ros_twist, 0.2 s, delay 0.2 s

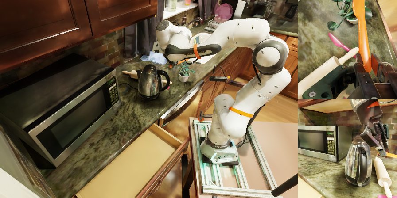R 273 -401 224, -23 -40 -89, -59 79 -20, 21. Camera 344 591 843, 6 -72 -69, -100 -9 0

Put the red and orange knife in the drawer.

twist: {linear: {x: -0.019, y: 0.110, z: 0.002}, angular: {x: 0.02, y: -0.01, z: 0.07}}
gripper: {position: 0.000}
